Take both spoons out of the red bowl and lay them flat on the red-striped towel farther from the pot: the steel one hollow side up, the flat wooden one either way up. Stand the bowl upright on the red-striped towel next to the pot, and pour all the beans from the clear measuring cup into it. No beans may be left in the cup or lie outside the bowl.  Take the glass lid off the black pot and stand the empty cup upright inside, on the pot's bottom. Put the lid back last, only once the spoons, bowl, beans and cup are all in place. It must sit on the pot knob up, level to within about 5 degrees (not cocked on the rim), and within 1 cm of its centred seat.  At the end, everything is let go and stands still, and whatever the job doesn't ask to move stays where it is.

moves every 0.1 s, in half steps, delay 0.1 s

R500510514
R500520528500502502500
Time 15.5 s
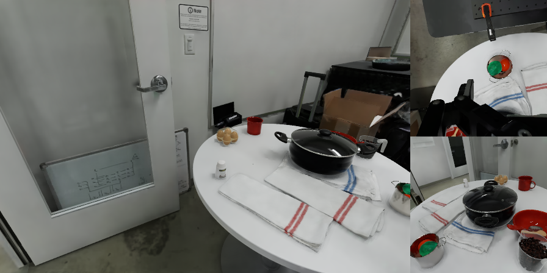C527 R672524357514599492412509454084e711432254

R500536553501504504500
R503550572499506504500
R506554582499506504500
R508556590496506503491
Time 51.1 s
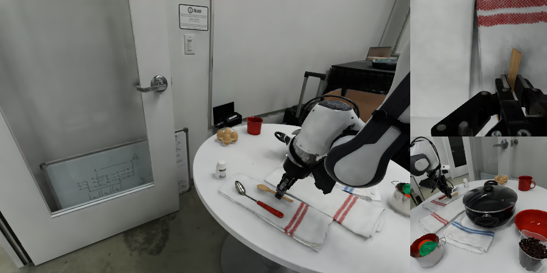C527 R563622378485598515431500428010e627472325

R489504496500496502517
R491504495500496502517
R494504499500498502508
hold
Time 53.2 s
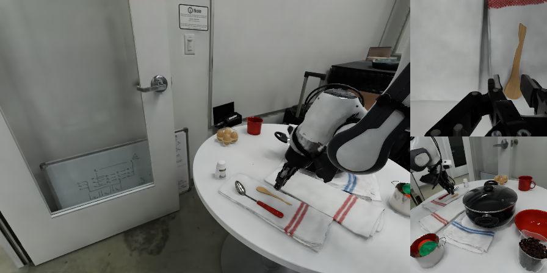C527 R564613383481597516428497431026e632466329

R609408526488508500500
R606418520488506500500
R602426517488504500500
R580444504490502498500
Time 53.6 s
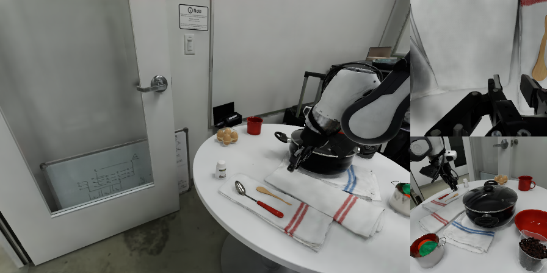C527 R577602392479597514423493437026e644456333

R578450504490502498500
R578452506490502500500
R585450513490504500500
R574458509490502500500
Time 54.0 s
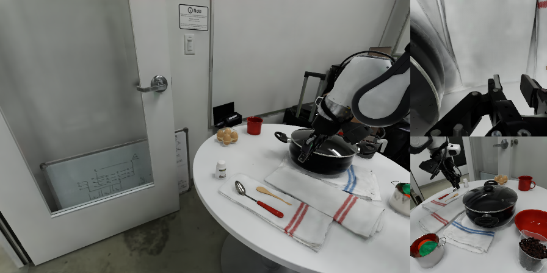C527 R587596396479597512420490440026e653451336

R577460515490502500500
R577462515490502501500
R584462520490504501500
R568470510490502501500
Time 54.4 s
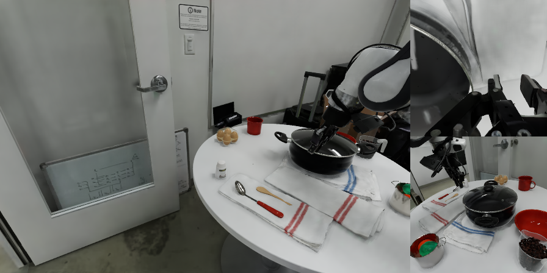C527 R597592403478597511418488444026e661447338

R571472512490502501500
R571474514490504501500
R578474519488504502500
R587474525488506504500
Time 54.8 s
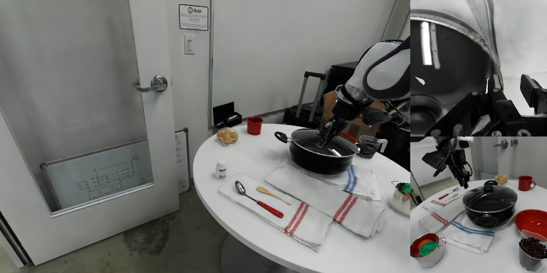C527 R607589408477597509416485448026e668445339

R587474529488506504500
R586476532488504504500
R580480534488504504500
R576480537491504505500
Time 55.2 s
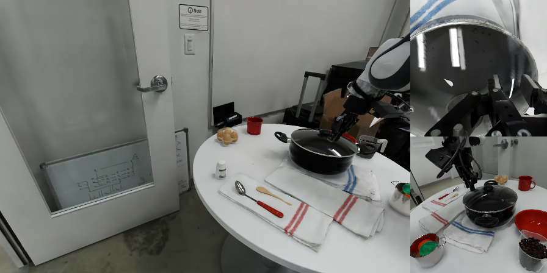C527 R621587415477597507413483453026e675444341

R570482538491504505500
R569484540491504507500
R569488542489504508500
R567490544489504508500
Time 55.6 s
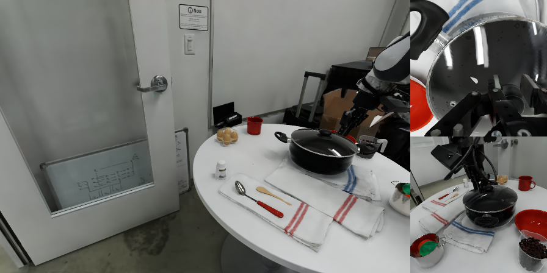C527 R633586423476597506411481458026e681444343

R566494549489504508500
R564500551489504508500
R563504553491504507500
R563508555491506509500
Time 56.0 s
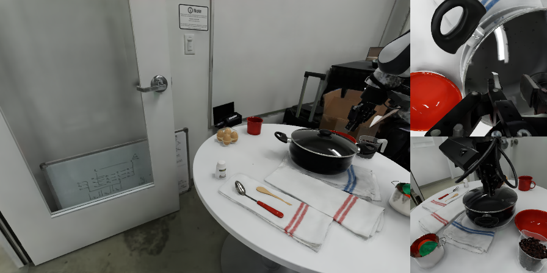C527 R645584431474597504410478463026e687445344

R563510557491506509500
R563510557491504509500
R564512559489504510500
R562514561489504510500
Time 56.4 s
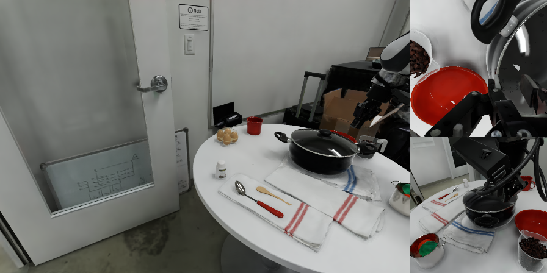C527 R657585439473596503408475469026e691449348

R558516564491504509500
R557522566491504509500
R555526567491504509500
R555530567491504509500
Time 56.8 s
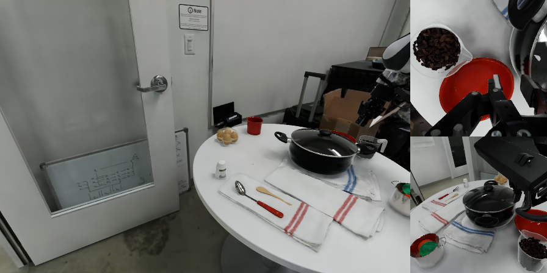C527 R668586448471596501407472474026e695454353

R553536567492504511500
R551542569492506511500
R549546567492506511500
R540552567492506511500
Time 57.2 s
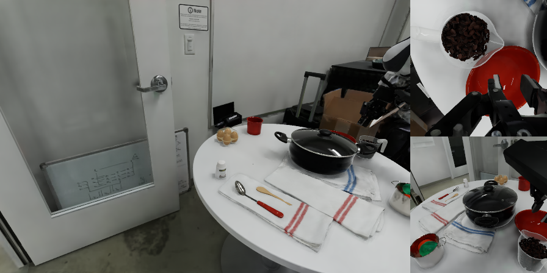C527 R678591457469595500407470480026e699463358

R532554562492508511500
R521552556492508511500
R513546549491508509500
R503532536493506509500
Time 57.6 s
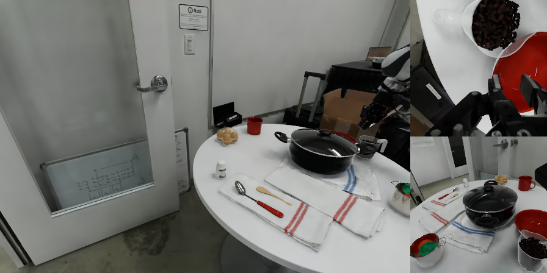C527 R686598465466594499407467485026e703474363

R494526529493504507500
R489524522495504507500
R489522518495504507500
R488522514495504507500
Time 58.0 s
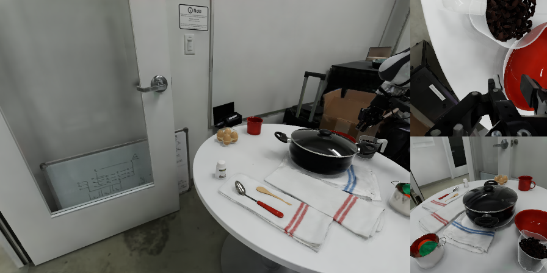C527 R688602469465594498407465489026e703481366

R487520510495504507500
R487514508495502507500
R484512504495500505500
R484512502495500505500
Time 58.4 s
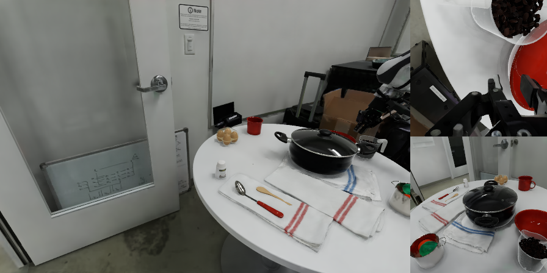C527 R688606470464593498407464491026e704485367

R482512501495500505500
R482508501495500505500
R482506499497500505500
R482502499
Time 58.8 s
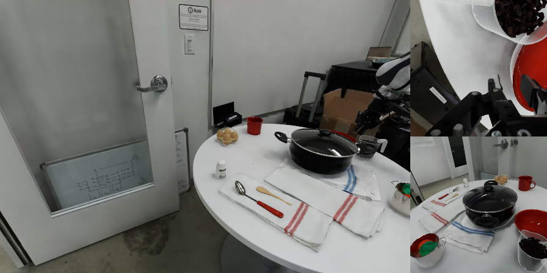C527 R688607471464593498407464492026e704488368

R482498499
R482498499
R482498499
R486500498
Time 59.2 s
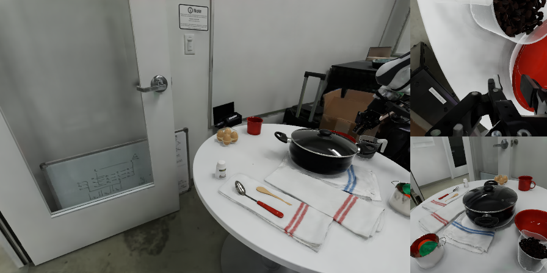C527 R687607471463593498408463492026e704488368

R492500499
hold
hold
hold
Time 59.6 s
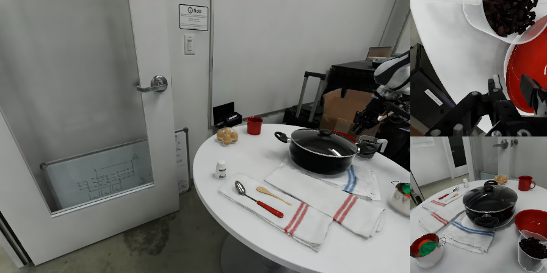C527 R685607471462592497408462493026e702488368

hold
hold
hold
hold
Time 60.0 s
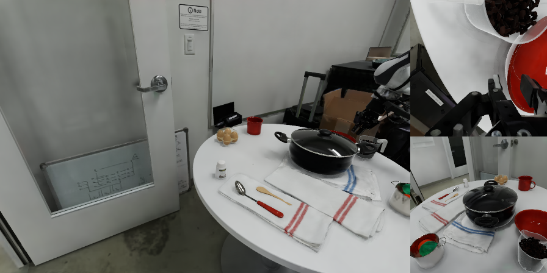C527 R686607471462592497408462492026e702489368

R494514499
R490528498
R484546498
R478558499
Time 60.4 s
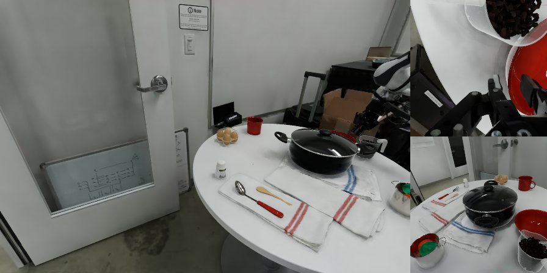C527 R685609470462592496408462492026e702490368

R479554505
R481544509
R490526514
R494512515
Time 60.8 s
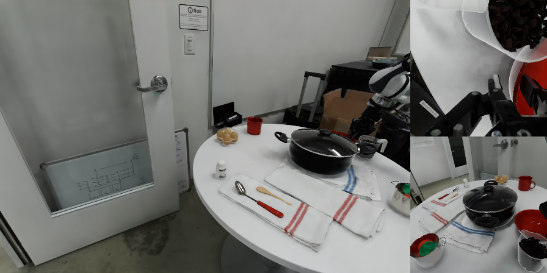C527 R682616468461592494408461492026e701494369

R498502516
R500500514
R500500512504502499474
R499502508504502499474
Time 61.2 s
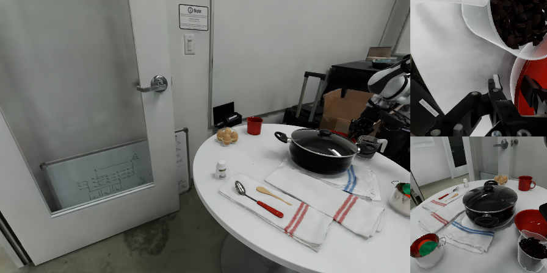C527 R682617469462592495408461492025e701496369

R497504505502502500476
R496504503502502500486
R498502500500500500495
hold
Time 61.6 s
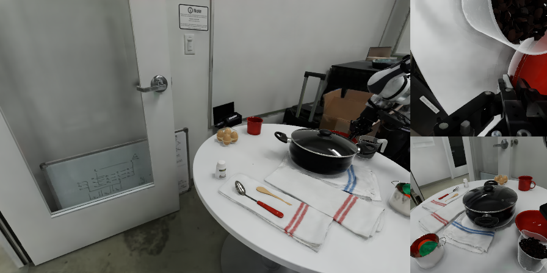C527 R682617470462592497408462491004e701496369

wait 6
R496484503
R495468505
R492444511
R490420516
R494424511
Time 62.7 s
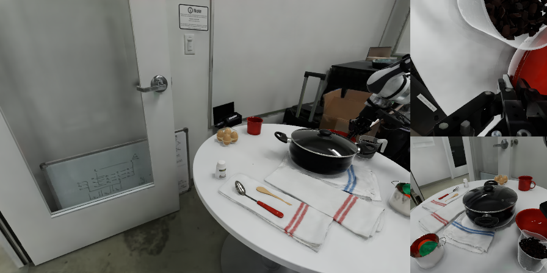C527 R681615472461592498408461491004e700495369

R498438500
R501456492494502499497
R504470487494502499497
R504476485494502499497
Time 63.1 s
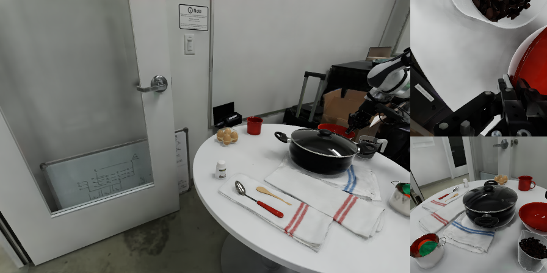C527 R680610474461592499408461490004e700493369

R504476485494500499497
R504478485493500497497
R506480487
R507488491
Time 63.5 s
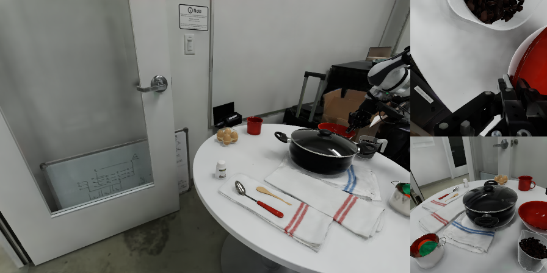C527 R679608473461592497408461492004e700492369

R507496493
R503502495
R500506498
R498506500
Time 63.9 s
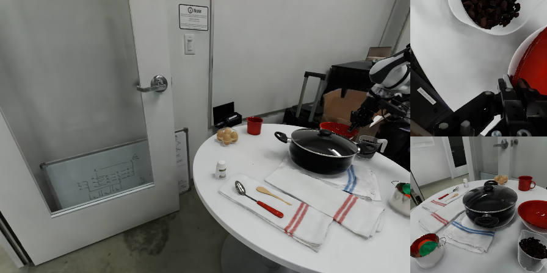C527 R680606472462592496408462492004e700490368

R499504504
R499502506
R499502506
R501502506
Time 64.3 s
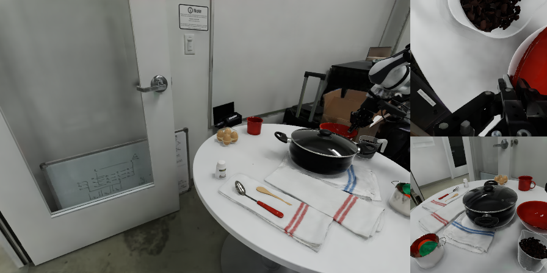C527 R680606472462593495408462492004e700489368

R501502506
R501502506
R501500506
R502474502502498502497
R505448495502496502497
R505410477502490502497
R504382457500486502497
R495372426498480502497
R487372403496474503497
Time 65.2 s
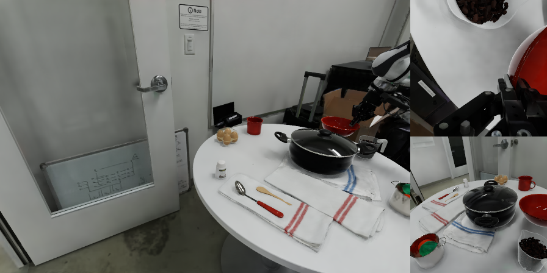C527 R680596473463593497408463489004e700482366

R476392384496470503497
R467412374496468503497
R458438371497468505497
R454454369497470505497
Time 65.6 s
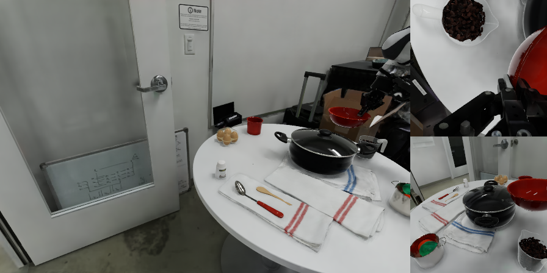C527 R678581462464593492409463480004e699465360

R453464376499470504497
R468474406500476502497
R466482412502478502497
R463488415504478501497
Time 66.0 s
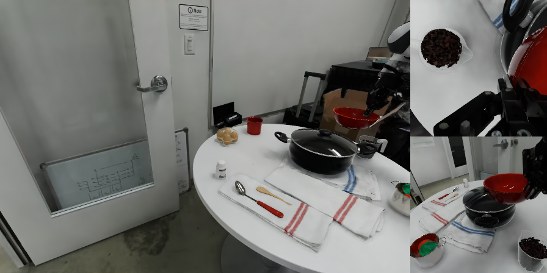C527 R671576448464592486412462471004e697455353

R454492408504476501497
R447496403504476501497
R445496401506478501497
R447498403507478503497
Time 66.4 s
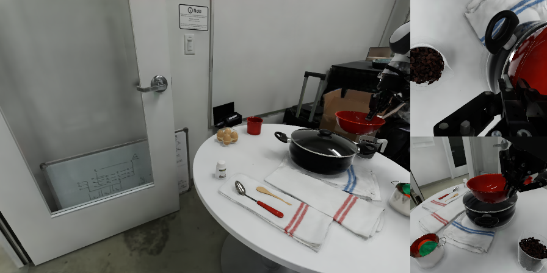C527 R665576436466592482415461464004e695449348

R447500403507480503497
R447504405505482503497
R445504407505482505497
R444508409505484505497
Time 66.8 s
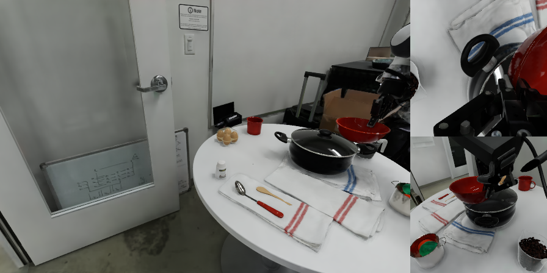C527 R658578423468592479418462457004e693444344

R442512412507484505497
R442514414507484505497
R441518416507484505497
R441520418505484505497
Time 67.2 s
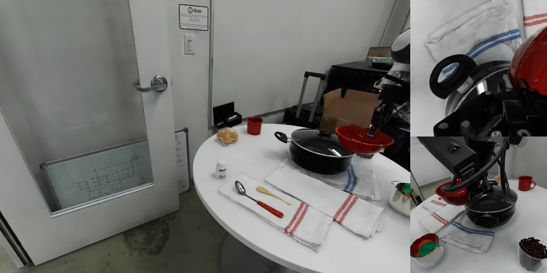C527 R650582411469592477421462452004e690441340

R444522422505484505497
R442528426505484505497
R443534428505486505497
R443536432505486505497
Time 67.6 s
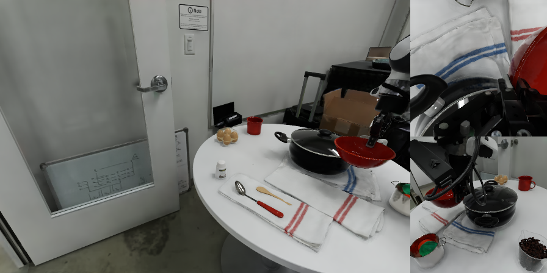C527 R642587399471592475424462447004e687440339

R444546436505486505497
R442554440505484505497
R443562444505484507497
R444572450503484508497
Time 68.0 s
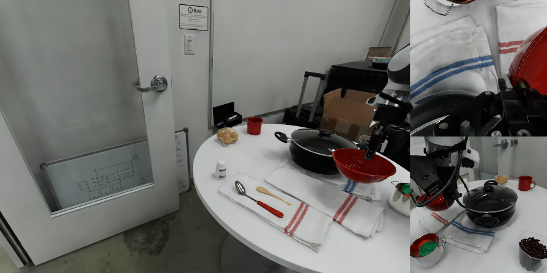C527 R636593389473593474427463442004e684441340

R449574457503486508497
R454570466503486506497
R462558477503488506497
R468550487501490506497
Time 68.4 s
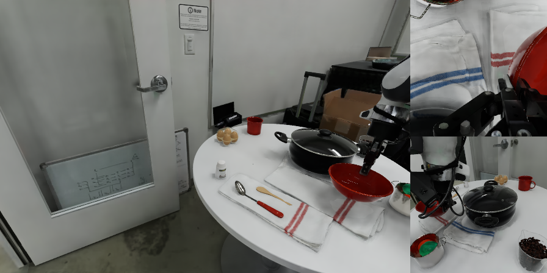C527 R630603381474593473431463438004e681446345

R473542496503492508497
R476538504503492508497
R477534508503494508497
R477526508503494506497
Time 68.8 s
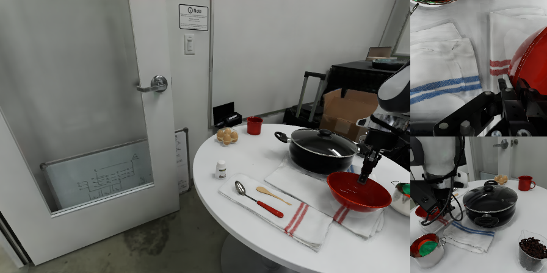C527 R629609379475593472432463436004e679450348

R477524510503494506497
R479522509503494506497
R481524509503494506497
R485524508503496506497
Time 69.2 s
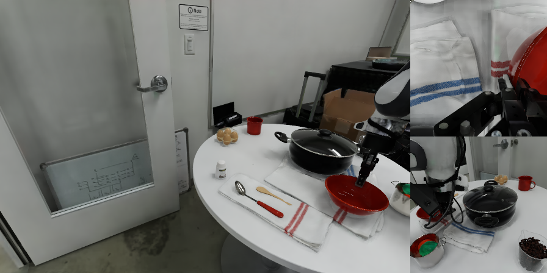C527 R628611379474593472433462436004e679452350

R485522508503496506497
R487520508503496506497
R485514508503494506497
R485510510503494506497
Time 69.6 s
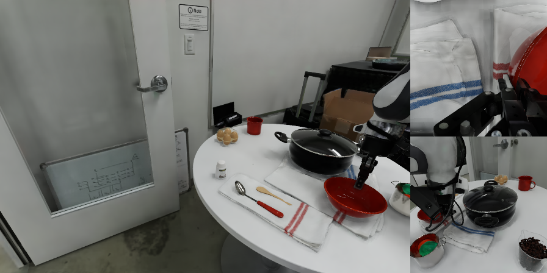C527 R628614379474593472433462436004e679454352

R487508510503496506497
R487506510503496504497
R487506508503496504525
R489506508501496504525
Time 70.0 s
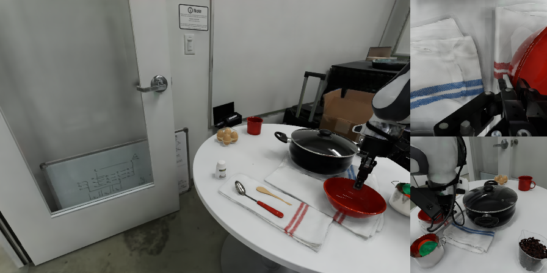C527 R627614379474593472434462435004e679455352

R490504503501498504524
R492502501500500502514
R494502499500500502505
R496500499
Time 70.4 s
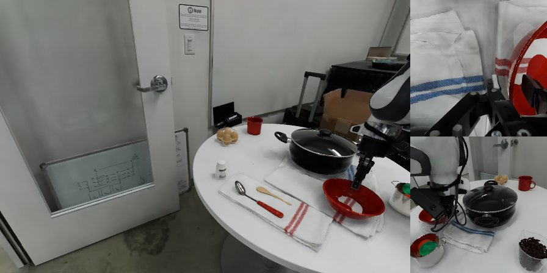C527 R626615380473592473435462434029e678456353

hold
hold
hold
hold
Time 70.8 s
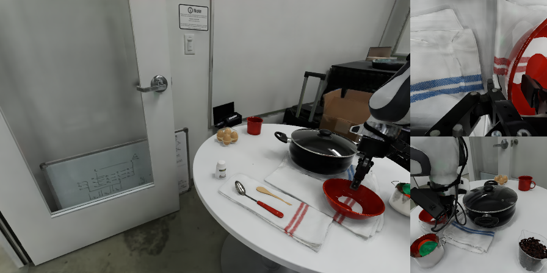C527 R626615380473592473435461434028e679456353

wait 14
R507480505
R512462512502502500500
R518432528506506497505
R526404539511510494505
R526380555515516492514
R526366565517520489510
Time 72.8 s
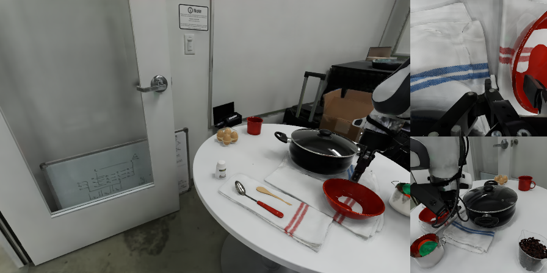C527 R628609386472593478434465434034e680451349

R521366574516522487517
R518374576516522487509
R508390578514522488515
R500404579514520488508
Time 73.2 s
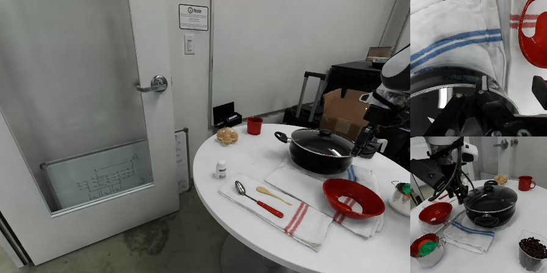C527 R630591399473596492426474438052e680441339

R492424580512520488517
R487438585512518488510
R483450588510518488509
R484464567507516491500
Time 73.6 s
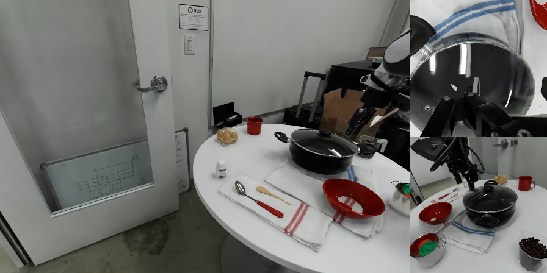C527 R629580411477597503420483442070e678438334

R482478569511518490500
R484492567512520488500
R482500569514520488500
R480506566515518490500
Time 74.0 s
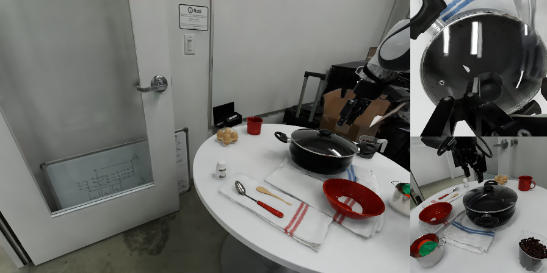C527 R628576421481598511415489448070e675438333

R484510553511514492500
R487516545509512493500
R490520540509512493500
R492522538509510493500
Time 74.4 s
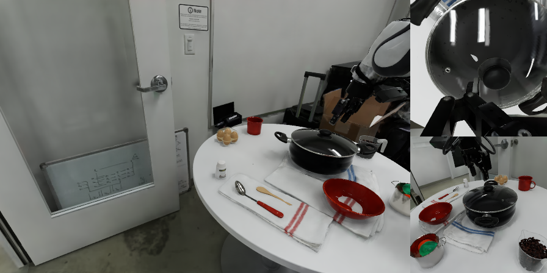C527 R626576426484597518412494453070e672440335

R491522534507510493500
R490520530507508495500
R490520528505508495500
R492520526505506495500
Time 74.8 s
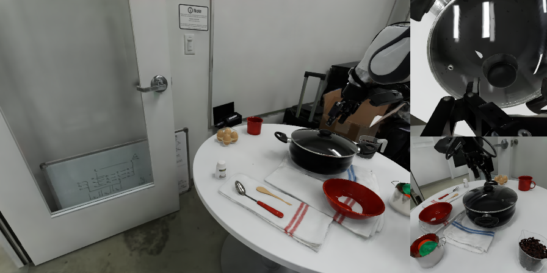C527 R626579429486597521411497455070e669442336

R493520521503506495500
R493514519503504495500
R493510517501504496500
R494506515
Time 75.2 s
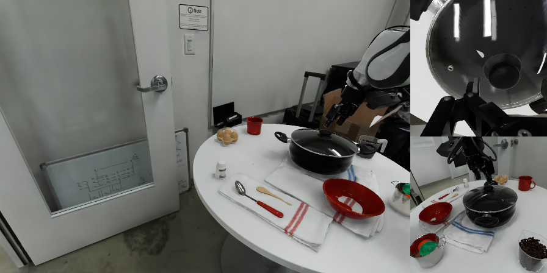C527 R625581430487597522410498457070e667444338

R494504515
R496504513
R496504513
R496504511
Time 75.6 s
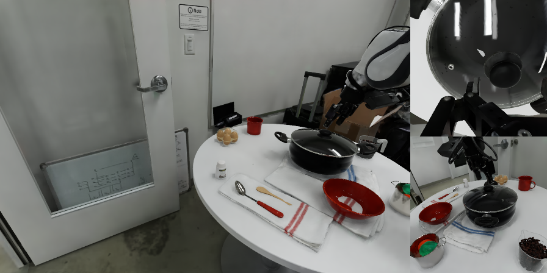C527 R625581431488597523410499457070e667444338

R495504507
R498504502
hold
hold
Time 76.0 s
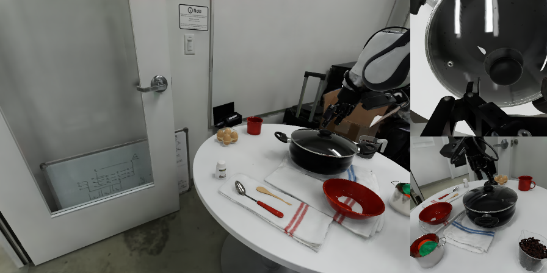C527 R624582432489596524409500458070e666445338

R504498497
R502496498
R502496498
R501496496
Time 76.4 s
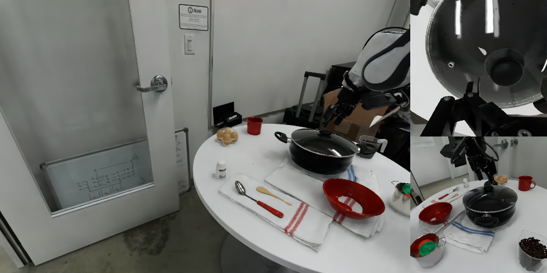C527 R624582432489597523409500458070e665446339

R501498496
R501496496
R502496498
R500512500
R499526504
R497542509500500500494
R496556513500500500494
